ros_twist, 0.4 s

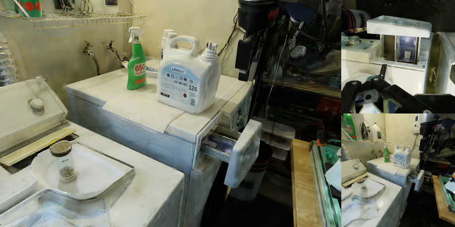R 378 187 230, -4 -30 -95, 8 95 -30, 87. Camera 334 727 373, 36 -80 -47, -90 -44 5

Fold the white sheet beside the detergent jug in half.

twist: {linear: {x: 0.280, y: 0.045, z: -0.096}, angular: {x: -0.43, y: -0.12, z: 0.16}}
gripper: {position: 0.088}
